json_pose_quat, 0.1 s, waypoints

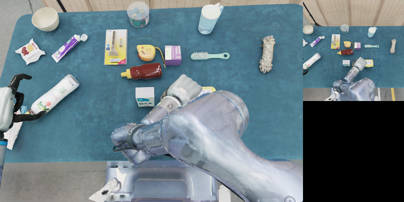R 389 -56 103, 28 42 -87, 83 -55 0, 61, tips -29 89 118, -44 140 131, -41 81 83, -51 85 62, -65 76 51. L 337 354 227, 57 -38 -73, 83 27 50, 92, tips -17 71 137, -11 152 144, 11 77 95, 23 85 78, 40 86 69. Camera 150 0 715, 33 4 -94, 1 -100 -4
{"right": {"position": [0.389, -0.056, 0.103], "rotation": [0.122, -0.851, -0.457, -0.229], "gripper": 0.061, "thumb": [-0.029, 0.089, 0.118], "index": [-0.044, 0.140, 0.131], "middle": [-0.041, 0.081, 0.083], "ring": [-0.051, 0.085, 0.062], "little": [-0.065, 0.076, 0.051]}, "left": {"position": [0.337, 0.354, 0.227], "rotation": [0.364, 0.605, 0.707, 0.042], "gripper": 0.092, "thumb": [-0.017, 0.071, 0.137], "index": [-0.011, 0.152, 0.144], "middle": [0.011, 0.077, 0.095], "ring": [0.023, 0.085, 0.078], "little": [0.040, 0.086, 0.069]}}

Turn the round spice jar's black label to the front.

{"right": {"position": [0.388, -0.057, 0.097], "rotation": [0.131, -0.847, -0.453, -0.248], "gripper": 0.032}, "left": {"position": [0.337, 0.355, 0.227], "rotation": [0.363, 0.606, 0.707, 0.042], "gripper": 0.097, "thumb": [-0.017, 0.072, 0.136], "index": [-0.010, 0.151, 0.144]}}
